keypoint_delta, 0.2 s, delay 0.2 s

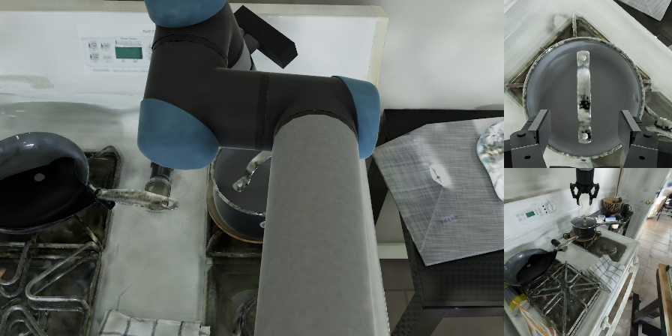R 13 613 540, 25 94 23, 66 0 -75, 52. Camera 875, 2 79 61, 100 -2 0

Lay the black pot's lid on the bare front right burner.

R500506508498499503504499497
